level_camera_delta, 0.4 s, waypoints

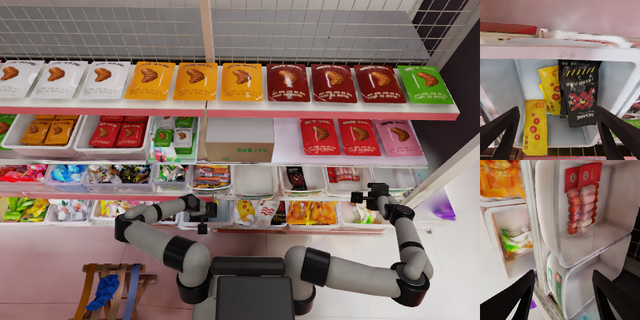R 543 1072 525, 2 79 62, 2 -62 79, 59. L -162 1297 528, -1 98 22, -100 0 -4, 78. Camera 1486, 0 84 54, 100 -1 0

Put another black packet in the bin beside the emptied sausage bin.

R500500500500500500502 L470518500500497500501
